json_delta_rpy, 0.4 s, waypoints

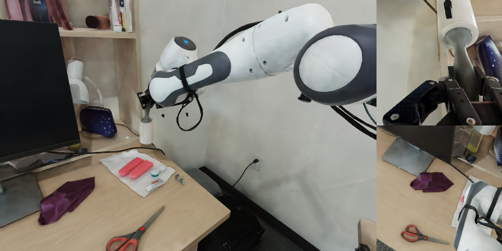R 912 -224 221, 62 -14 -77, 25 97 2, 29. Camera 326 320 527, 51 -74 -44, -80 -59 7

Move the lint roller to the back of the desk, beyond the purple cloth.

{"arm": {"position": {"x": 8.1, "y": 10.3, "z": -28.9}, "rotation": {"roll": -1.2, "pitch": -0.9, "yaw": 1.0}, "grip": 0.00}}
